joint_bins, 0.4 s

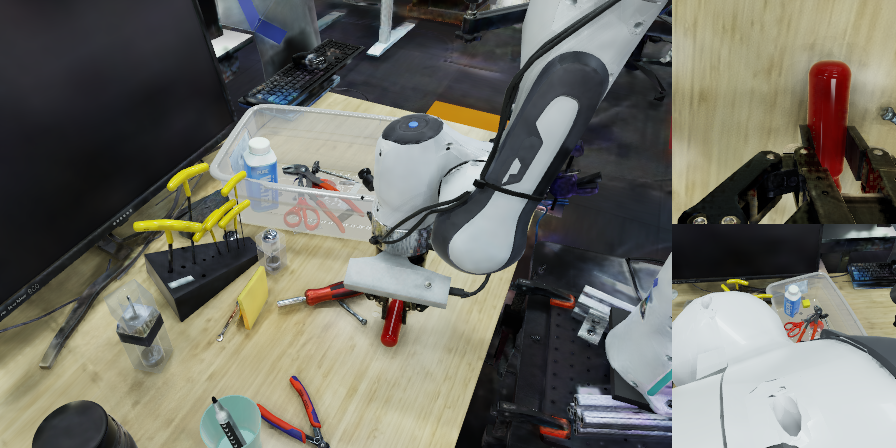R joints 0 8 8 -156 -1 164 94, 388 57 30, -2 1 -100, 100 6 -2, 28. Camera 294 579 690, 26 -70 -67, -94 -35 0

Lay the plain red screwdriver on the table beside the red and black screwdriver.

128 131 127 128 126 131 129 0
